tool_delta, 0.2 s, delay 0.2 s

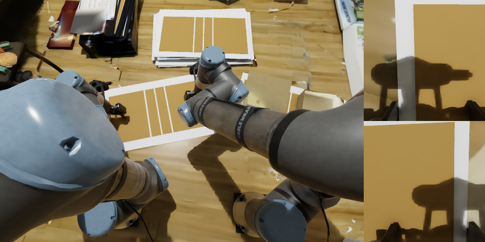R 63 750 375, -7 100 -1, 98 7 19, 88. L -332 749 297, 6 100 1, 98 -6 19, 88. Camera 753, -2 94 35, 100 3 0

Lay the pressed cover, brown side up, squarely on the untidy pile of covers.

R500500500500500500500 L500507500500500500500
